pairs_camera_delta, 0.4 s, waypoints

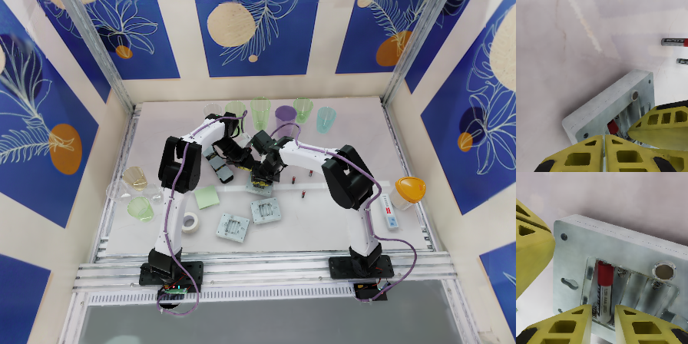R 1 38 1065, -33 47 82, 94 24 25, 14. L -24 -12 1082, 62 61 50, 63 1 -78, 0. Camera 971, -1 -52 -86

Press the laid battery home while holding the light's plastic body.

R: position x=-2 y=+9 z=+7 rotation rx=-0.5 ry=+0.3 rz=+0.4 grip=-1 | L: position x=-3 y=+10 z=+16 rotation rx=-1.0 ry=-1.0 rz=+0.6
